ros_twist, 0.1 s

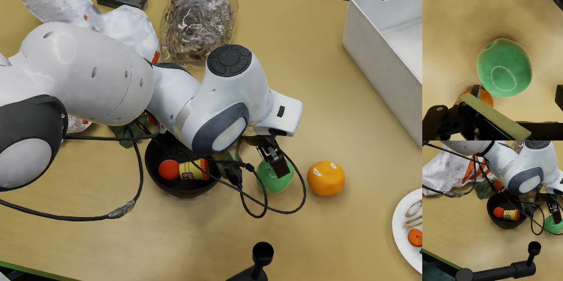R 478 -364 90, 20 -23 -95, 77 64 0, 83. Camera -236 -450 1124, 56 17 -81, 28 -96 0

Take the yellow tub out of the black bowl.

twist: {linear: {x: -0.030, y: 0.163, z: 0.040}, angular: {x: 0.08, y: 0.05, z: -0.33}}
gripper: {position: 0.083}
